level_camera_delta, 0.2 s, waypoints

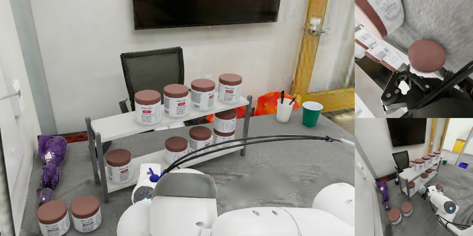R -85 778 913, -1 56 83, -73 57 -38, 87. Camera 843, 0 48 88, 100 0 0

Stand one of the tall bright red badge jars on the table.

R505465487500501501460
